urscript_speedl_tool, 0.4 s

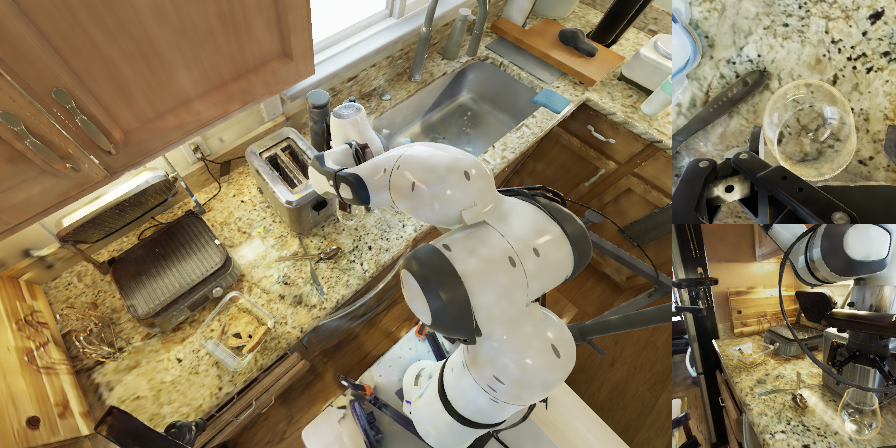R 61 827 510, 10 99 -6, -45 -1 -89, 88. Camera 938, 0 89 46, 100 0 0

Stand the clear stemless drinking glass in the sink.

speedl(in_tool([-0.023, 0.000, 0.006, 0.00, -0.08, 0.00]), a=5)
rq_move(0)
